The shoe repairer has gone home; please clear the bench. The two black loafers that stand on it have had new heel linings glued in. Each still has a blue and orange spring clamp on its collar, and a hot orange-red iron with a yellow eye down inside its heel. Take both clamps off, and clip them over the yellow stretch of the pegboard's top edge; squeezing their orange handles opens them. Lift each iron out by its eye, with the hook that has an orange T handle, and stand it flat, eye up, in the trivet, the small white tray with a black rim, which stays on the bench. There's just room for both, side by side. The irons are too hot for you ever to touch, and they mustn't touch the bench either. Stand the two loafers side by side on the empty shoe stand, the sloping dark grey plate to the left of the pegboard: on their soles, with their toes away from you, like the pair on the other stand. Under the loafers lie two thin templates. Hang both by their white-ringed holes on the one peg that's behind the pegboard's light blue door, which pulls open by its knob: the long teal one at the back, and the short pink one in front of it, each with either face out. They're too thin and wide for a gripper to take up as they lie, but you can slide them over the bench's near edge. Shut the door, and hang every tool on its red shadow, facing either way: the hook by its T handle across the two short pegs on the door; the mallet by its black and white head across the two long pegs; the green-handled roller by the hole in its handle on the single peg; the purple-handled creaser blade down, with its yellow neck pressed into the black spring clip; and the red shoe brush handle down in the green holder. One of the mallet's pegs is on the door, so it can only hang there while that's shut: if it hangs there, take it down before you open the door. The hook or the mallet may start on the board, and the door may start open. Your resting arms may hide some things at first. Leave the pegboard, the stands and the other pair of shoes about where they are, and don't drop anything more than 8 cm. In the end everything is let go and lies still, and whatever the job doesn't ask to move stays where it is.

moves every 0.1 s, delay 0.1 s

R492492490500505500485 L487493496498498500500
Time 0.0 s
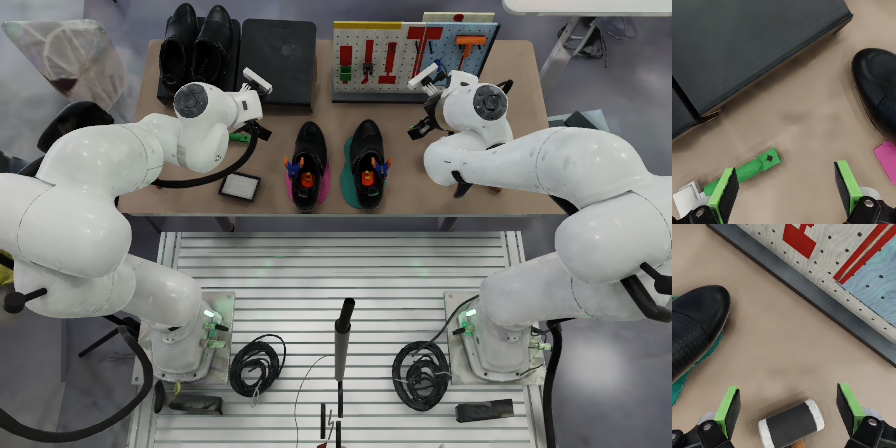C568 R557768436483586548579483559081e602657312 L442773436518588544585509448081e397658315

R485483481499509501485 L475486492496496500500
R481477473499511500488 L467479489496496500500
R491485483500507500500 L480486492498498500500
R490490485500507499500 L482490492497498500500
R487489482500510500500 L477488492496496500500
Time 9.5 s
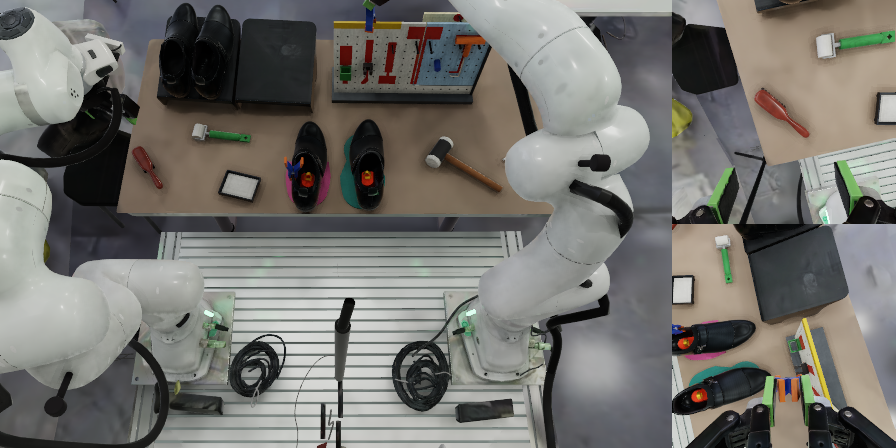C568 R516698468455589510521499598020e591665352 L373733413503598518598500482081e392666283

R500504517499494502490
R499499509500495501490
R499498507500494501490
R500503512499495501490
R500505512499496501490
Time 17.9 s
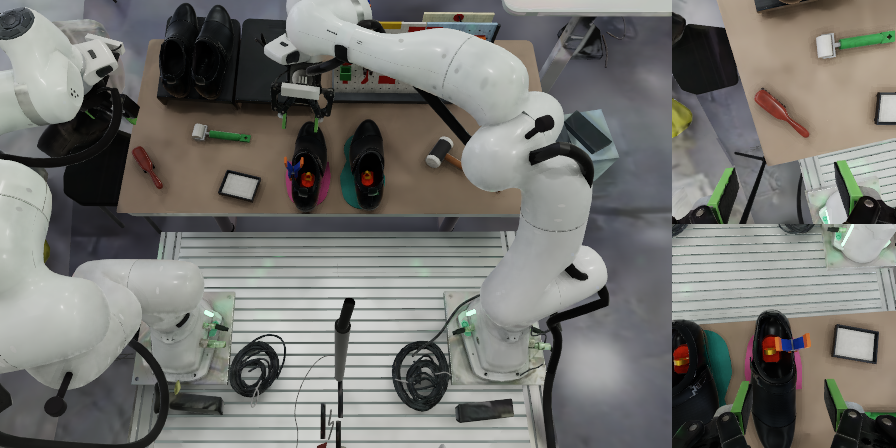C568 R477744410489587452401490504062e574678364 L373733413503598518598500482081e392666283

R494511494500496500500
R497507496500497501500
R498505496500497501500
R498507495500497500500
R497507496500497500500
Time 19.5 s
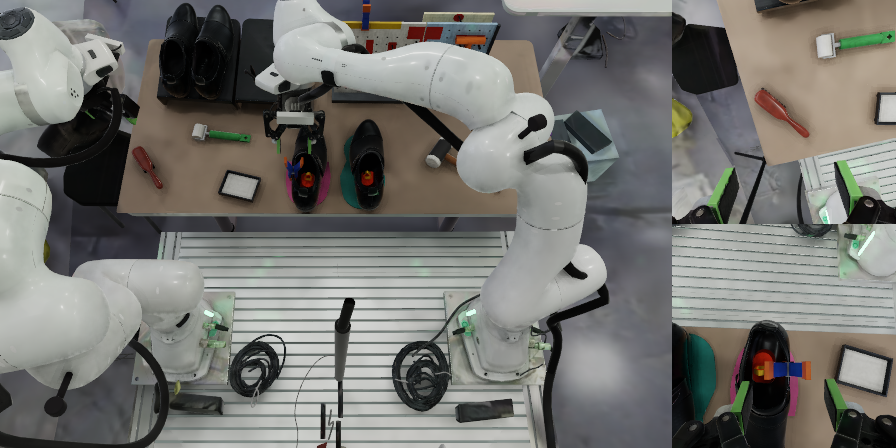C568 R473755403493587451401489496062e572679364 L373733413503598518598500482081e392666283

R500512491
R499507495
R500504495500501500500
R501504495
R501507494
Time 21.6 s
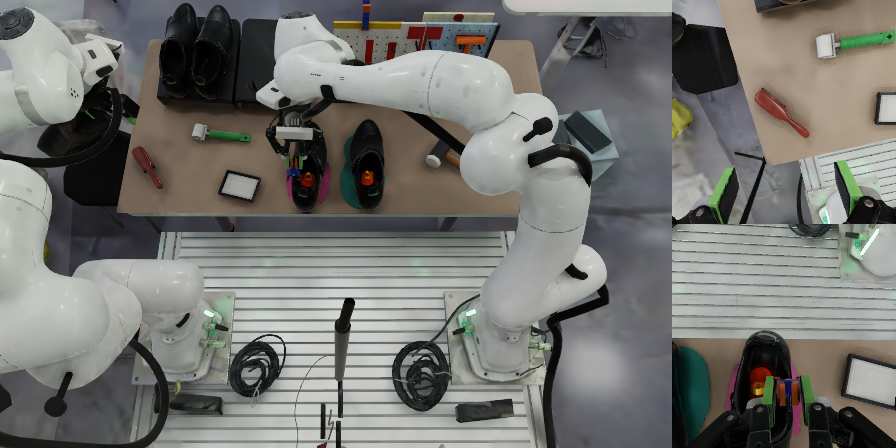C568 R473762398493587450401490498020e572677362 L373733413503598518598500482081e392666283

R501486499500500500480
R502471499500500500480
R507460502500502500490
R510461505500503500490
R521464515500509499490
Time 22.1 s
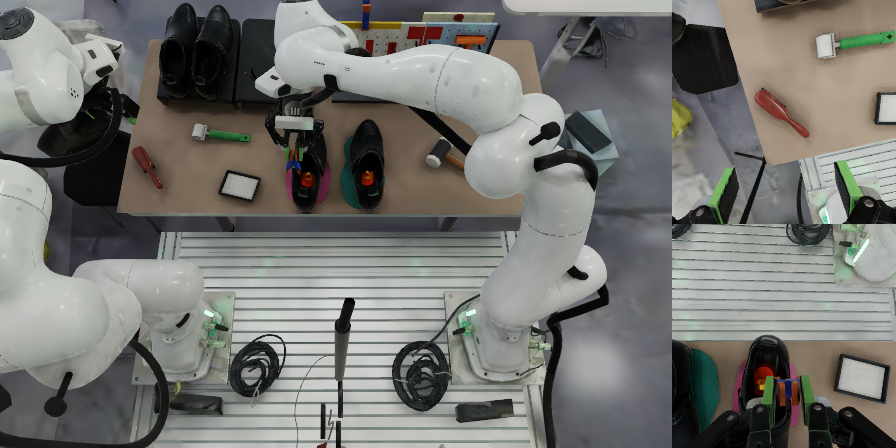C568 R475748399491587451401490500020e575674359 L373733413503598518598500482081e392666283

R528462522501514498490
R534459527502515498490
R534461525501515498490
R531464525501515498490
R532463527501516498490
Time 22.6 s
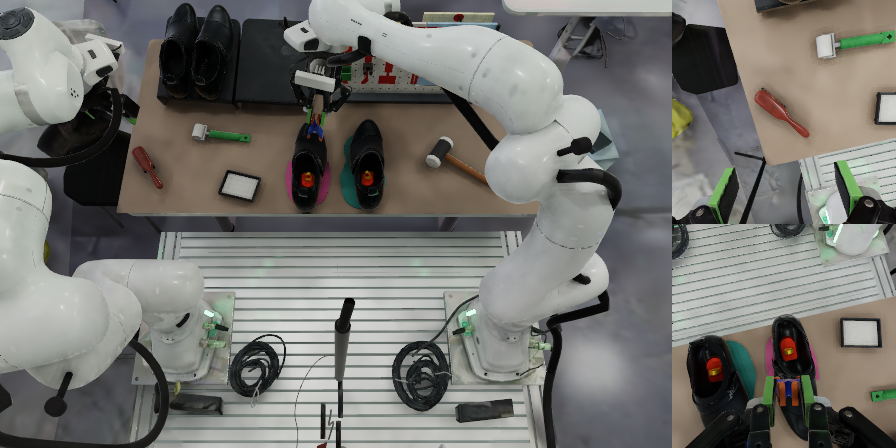C568 R490728413481589458404493527020e583668354 L373733413503598518598500482081e392666283

R532462526501516497490
R532462525501515497490
R532463526501516498490
R532464528501517498490
R530468530501517499490
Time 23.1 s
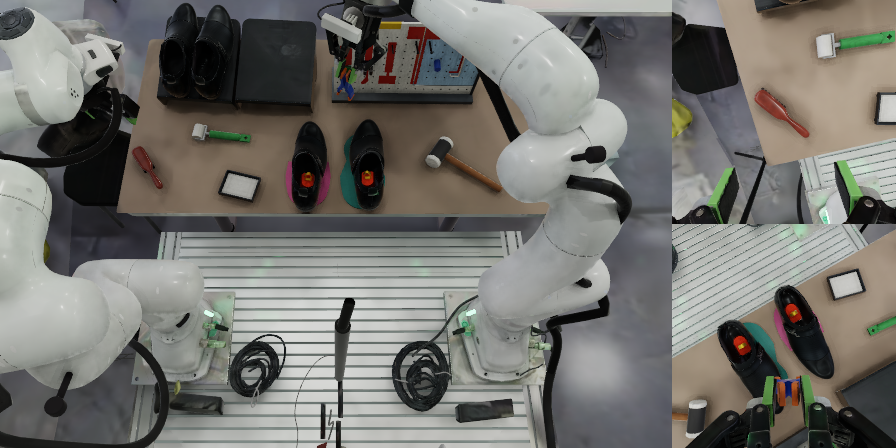C568 R507709428473591467417495555020e588666353 L373733413503598518598500482081e392666283

R527473531500518499490
R521482531499518500490
R518486529499516500490
R511491520499511500490
R510493521499512501490
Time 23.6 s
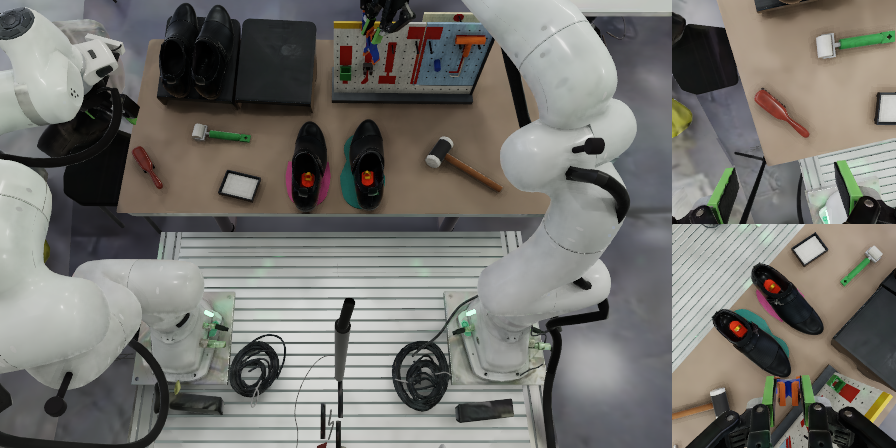C568 R518699443465591477436495577020e591667356 L373733413503598518598500482081e392666283

R512494526499516501490
R511495522499511501490
R508497521498511501490
R508498527498516501490
R512500535499519502490
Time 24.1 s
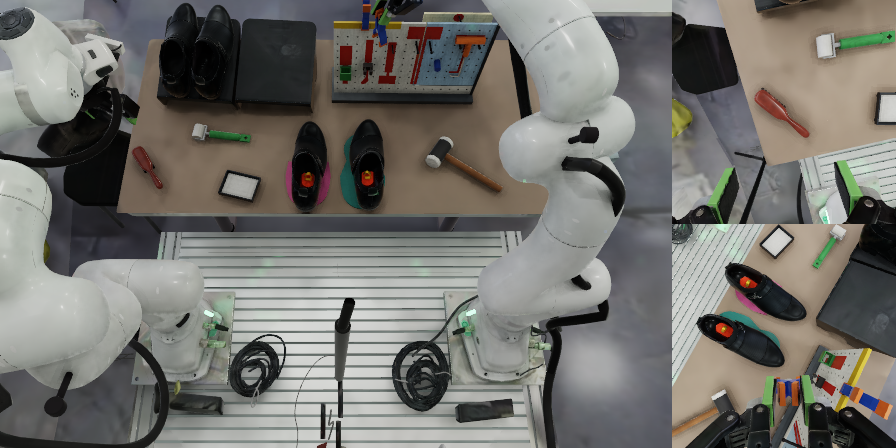C568 R523697456459590485458496591020e592670360 L373733413503598518598500482081e392666283

R511501533498519503490
R504501519499511502490
R504501517499509501490
R505501518499511501490
R506502523499511502490
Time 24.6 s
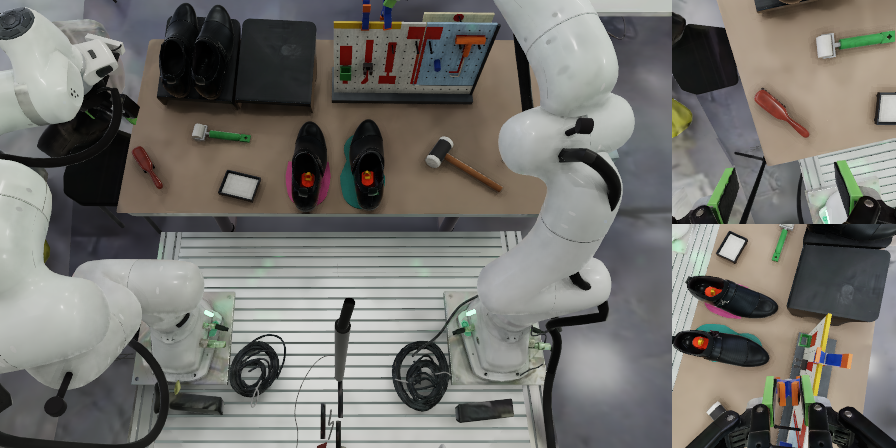C568 R526698468453588494482497598020e593672364 L373733413503598518598500482081e392666283

R503503512499506501490
R502501509499505501490
R503500509499506500490
R504501511500506501490
R502501510500505501490
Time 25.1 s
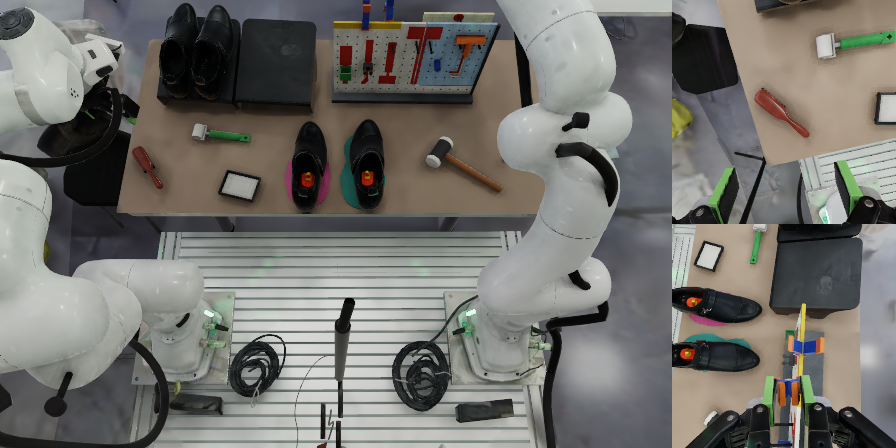C568 R528699474451587498493499600020e593673366 L373733413503598518598500482081e392666283

R502501508500504501490
R502501507499504500490
R502501508499504500490
R502501508499504501490
R502500505
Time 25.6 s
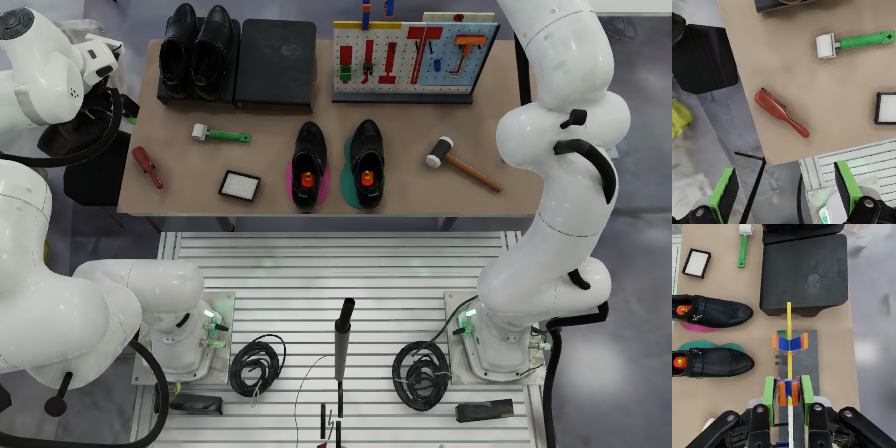C568 R529699478450587501501500600020e593674367 L373733413503598518598500482081e392666283

hold
hold
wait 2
R500511500
R500520499
R500518499
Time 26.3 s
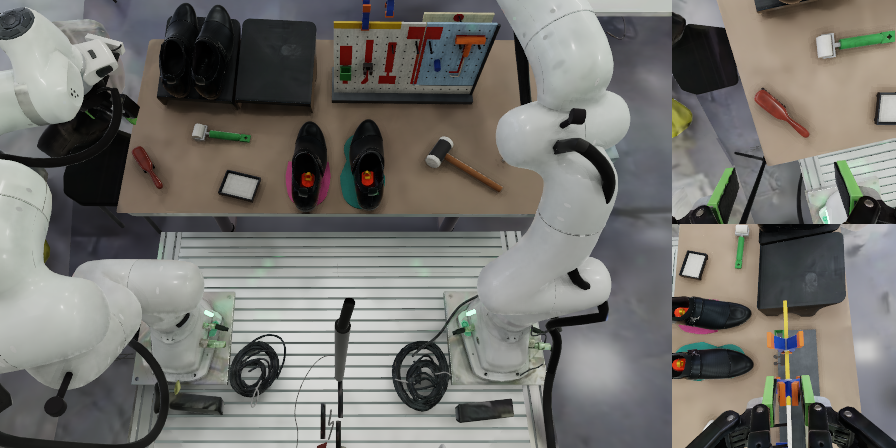C568 R529703479450586500501501600020e594674367 L373733413503598518598500482081e392666283

R500512499
R501510499
R501515500
R501509500
R500504498
